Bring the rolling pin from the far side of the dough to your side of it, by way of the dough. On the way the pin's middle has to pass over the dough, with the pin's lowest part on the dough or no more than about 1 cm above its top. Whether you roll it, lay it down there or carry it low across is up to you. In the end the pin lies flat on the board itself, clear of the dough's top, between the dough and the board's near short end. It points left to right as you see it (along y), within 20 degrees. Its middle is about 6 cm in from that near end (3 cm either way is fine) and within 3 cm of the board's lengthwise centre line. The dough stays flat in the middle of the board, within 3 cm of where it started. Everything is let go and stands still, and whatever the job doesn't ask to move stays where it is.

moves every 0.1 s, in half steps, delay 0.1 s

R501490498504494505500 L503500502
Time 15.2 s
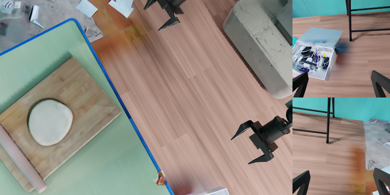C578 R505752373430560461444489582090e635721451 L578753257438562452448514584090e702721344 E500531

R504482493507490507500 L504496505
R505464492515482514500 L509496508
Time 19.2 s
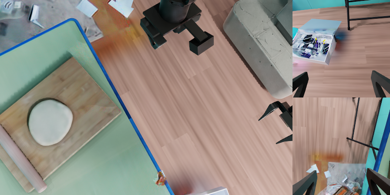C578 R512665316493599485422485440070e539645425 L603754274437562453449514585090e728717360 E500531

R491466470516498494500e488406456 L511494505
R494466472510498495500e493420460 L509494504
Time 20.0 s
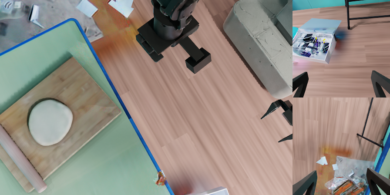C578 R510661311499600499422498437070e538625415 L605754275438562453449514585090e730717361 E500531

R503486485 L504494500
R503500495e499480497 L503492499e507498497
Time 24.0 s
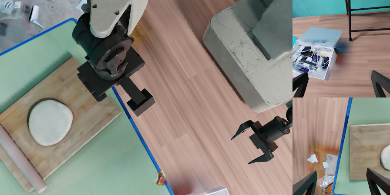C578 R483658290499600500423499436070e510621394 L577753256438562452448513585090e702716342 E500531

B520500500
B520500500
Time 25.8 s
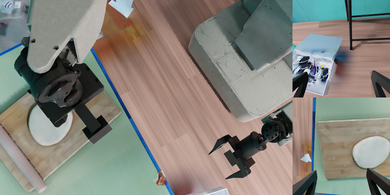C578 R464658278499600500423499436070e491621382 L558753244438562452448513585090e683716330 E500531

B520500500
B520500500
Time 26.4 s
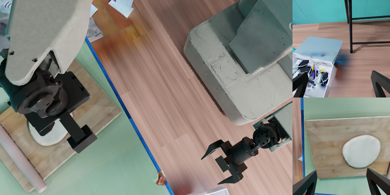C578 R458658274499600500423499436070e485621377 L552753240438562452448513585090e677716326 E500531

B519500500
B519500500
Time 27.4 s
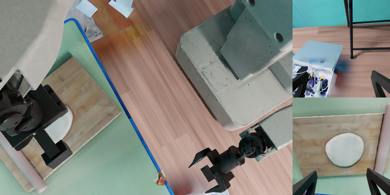C578 R447658267499600500423499436070e474621371 L541753233438562452448513585090e667716319 E500531

B520500500
B520500500
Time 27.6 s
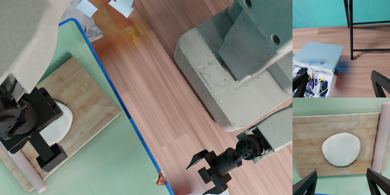C578 R445658266499600500423499436070e472621369 L539753232438562452448513585090e664716318 E500531

B520500500
B519500500
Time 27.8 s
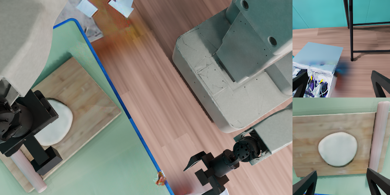C578 R443658265499600500423499436070e470621368 L538753231438562452448513585090e663716317 E500531

B519500500
B519500500
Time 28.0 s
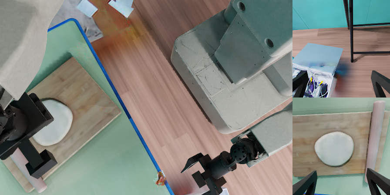C578 R441658263499600500423499436070e468621367 L535753229438562452448513585090e660716315 E500531

B515500500
B510500500
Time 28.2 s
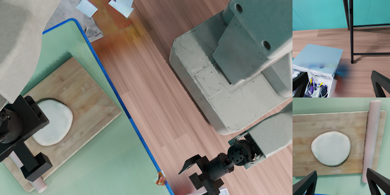C578 R439658262499600500423499436070e466621365 L533753228438562452448513585090e658716314 E500531

B506500500
hold
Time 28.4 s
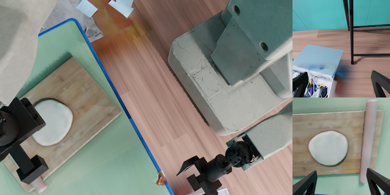C578 R438658261499600500423499436070e465621365 L532753227438562452448513585090e657716313 E500531

hold
hold
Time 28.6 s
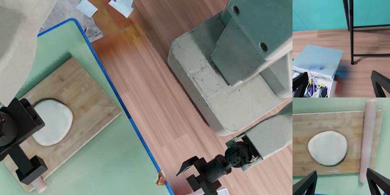C578 R438658261499600500423499436070e465621365 L532753227438562452448513585090e657716313 E500531

hold
R487508491
R473516483
R458532473498498499500
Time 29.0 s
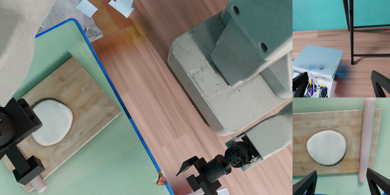C578 R434659261499600499422499437070e465621363 L532753227438562452448513585090e657716313 E500531

R460544462e517492451
R473540468501496498500e515484458
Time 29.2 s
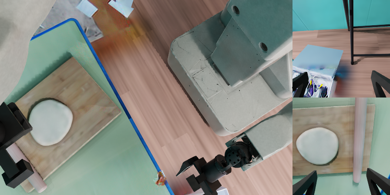C578 R430664257500600498423499436070e467621359 L532753227438562452448513585090e657716313 E500531

R475530479
R479514477
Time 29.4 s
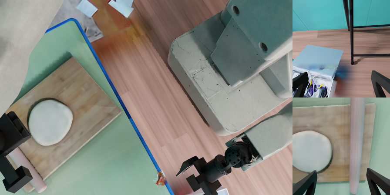C578 R428669256500600501424501435070e468621355 L532753227438562452448513585090e657716313 E500531

R479522481497498501500
R485526486
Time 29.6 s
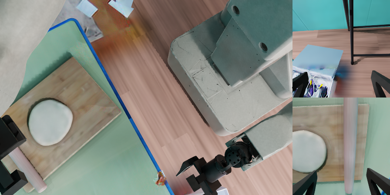C578 R424669254499600499424499435070e469621353 L532753227438562452448513585090e657716313 E500531

R493526488e509500482
R497522491e507496485
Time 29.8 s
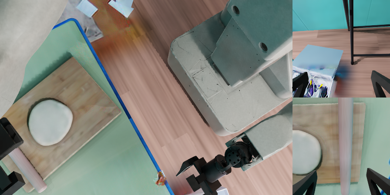C578 R424673253500600499424499435070e470622351 L532753227438562452448513585090e657716313 E500531

R496514495
R494506491
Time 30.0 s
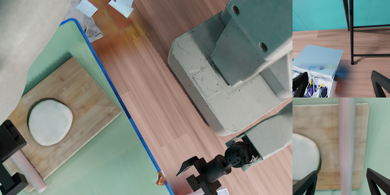C578 R424675253500600500424500435070e471622350 L532753227438562452448513585090e657716313 E500531

R494510494
R497514493
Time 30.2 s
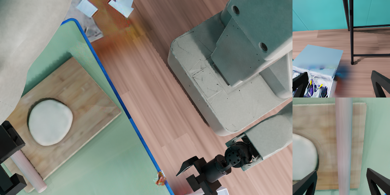C578 R423675252500600499424500435070e471622350 L532753227438562452448513585090e657716313 E500531

R499512494500496500500
R500510496
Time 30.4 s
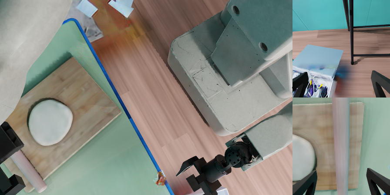C578 R422676252500600499425499434070e472623349 L532753227438562452448513585090e657716313 E500531

R501504498
hold
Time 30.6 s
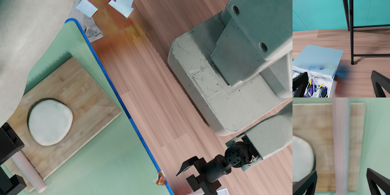C578 R422677252500600499425499434070e472623348 L532753227438562452448513585090e657716313 E500531

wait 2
R496518502
R493534507
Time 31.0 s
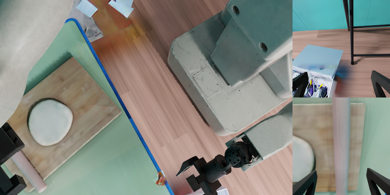C578 R422677252500600499425499434070e472623348 L532753227438562452448513585090e657716313 E500531

R496530507
R498530506
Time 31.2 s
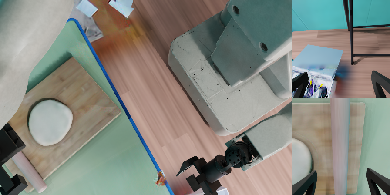C578 R422681252500600499425499433070e472625348 L532753227438562452448513585090e657716313 E500531

R496526502
R495526504
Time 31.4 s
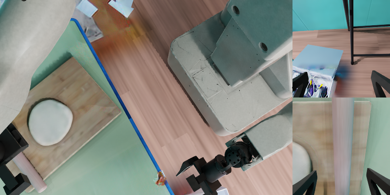C578 R422683252500600499425499434070e472627348 L532753227438562452448513585090e657716313 E500531

R498520503
R499516502
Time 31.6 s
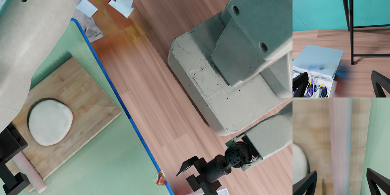C578 R421684252500600499425499434070e472627349 L532753227438562452448513585090e657716313 E500531

R499518502
R499520502
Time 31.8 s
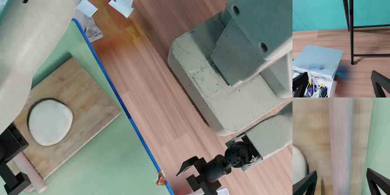C578 R421685252500600499425499434070e472628349 L532753227438562452448513585090e657716313 E500531

R500516500
R502514501
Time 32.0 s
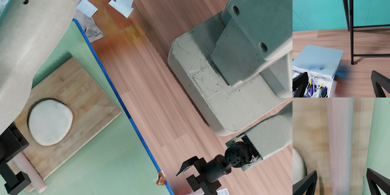C578 R421687253500600499425499434070e472629349 L532753227438562452448513585090e657716313 E500531

R503510499
R501508498502498501460
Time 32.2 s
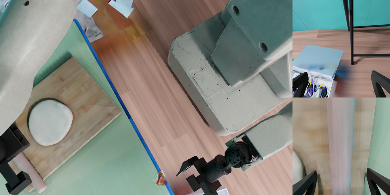C578 R421688253500600499425499434070e472629348 L532753227438562452448513585090e657716313 E500531

R500506500502498501460
R503504499502500501460
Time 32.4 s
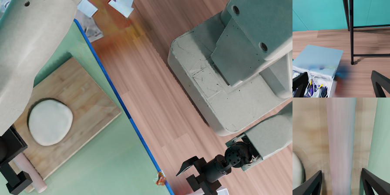C578 R421688253500600499425499434035e472629348 L532753227438562452448513585090e657716313 E500531

R502502501500500500478
R499502502500500500486
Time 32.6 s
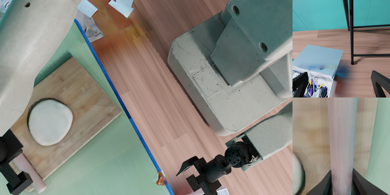C578 R421688253500600499425499434027e473629348 L532753227438562452448513585090e657716313 E500531

R500502500500500500486
R501502498500500500486
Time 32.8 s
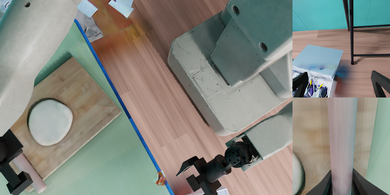C578 R421688253500600499425499433027e472629348 L532753227438562452448513585090e657716313 E500531

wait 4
R501490503
R502480504
R514476511
R520476520
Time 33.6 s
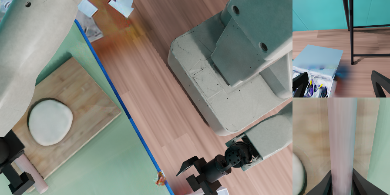C578 R423688252500600499426499433027e471629350 L532753227438562452448513585090e657716313 E500531

R532480539500504500490
R537486553
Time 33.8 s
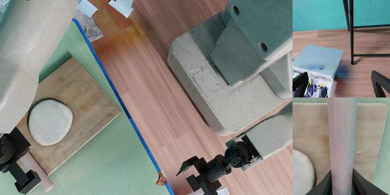C578 R427686255500600499425499434027e469628356 L532753227438562452448513585090e657716313 E500531

R530492546
R533494545
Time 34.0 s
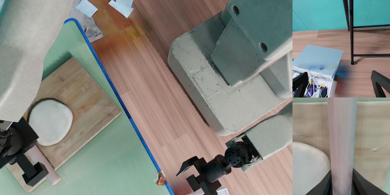C578 R431686260500600499425500434027e466628362 L532753227438562452448513585090e657716313 E500531

R541494548499504502490
R544494538
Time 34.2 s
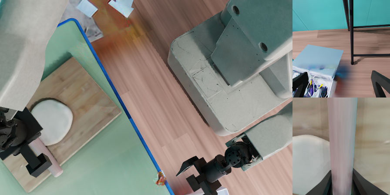C578 R434686264497600499424497435027e464628368 L532753227438562452448513585090e657716313 E500531

R544494543501502498490
R541494548
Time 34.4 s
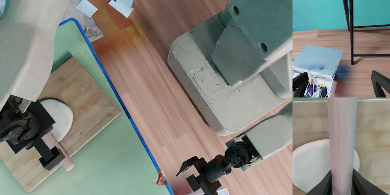C578 R439685267499600499424499435027e463628374 L532753227438562452448513585090e657716313 E500531

R535496542500502500490
R534496543
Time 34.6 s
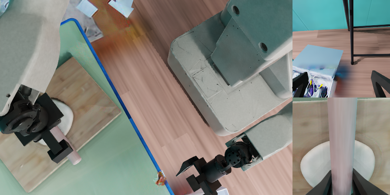C578 R444685272499600499424499435027e462628378 L532753227438562452448513585090e657716313 E500531

R542496549
R541494540
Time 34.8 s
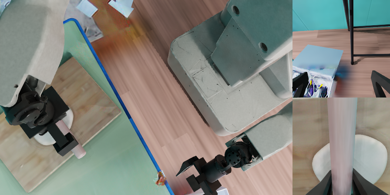C578 R447685275498600499423498436027e461627383 L532753227438562452448513585090e657716313 E500531

R533496538
R529496536
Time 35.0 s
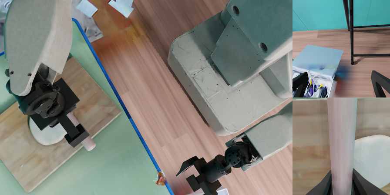C578 R450685279499600499423498436027e461627387 L532753227438562452448513585090e657716313 E500531

R535496534
R525496528
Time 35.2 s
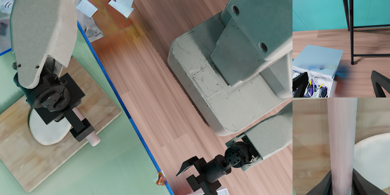C578 R454685282498600499423498436027e461627391 L532753227438562452448513585090e657716313 E500531

R519500522
R515504517
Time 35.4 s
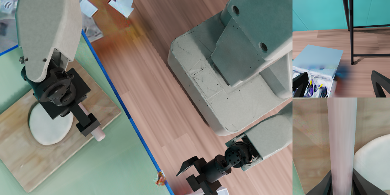C578 R456685285499600499423498436027e461628393 L532753227438562452448513585090e657716313 E500531

R513506513
R506502509e499492509
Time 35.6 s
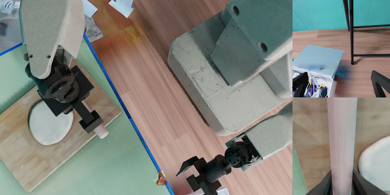C578 R458686286499600499423499436027e461628394 L532753227438562452448513585090e657716313 E500531

R503504507e498492506
R502506504
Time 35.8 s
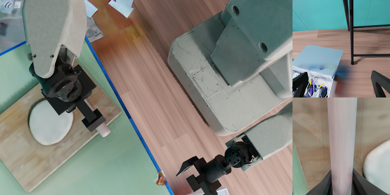C578 R458688287499600500423499436027e461628395 L532753227438562452448513585090e657716313 E500531

R502506504
R502508501
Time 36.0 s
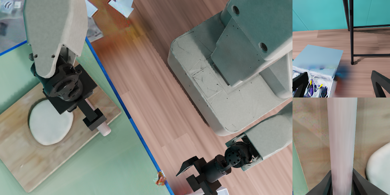C578 R458688287498600499423498436027e461628395 L532753227438562452448513585090e657716313 E500531

R502508501
R500504500
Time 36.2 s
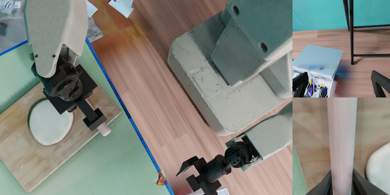C578 R458688287498600499423498436027e461628395 L532753227438562452448513585090e657716313 E500531

hold
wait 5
R500502500501502498526
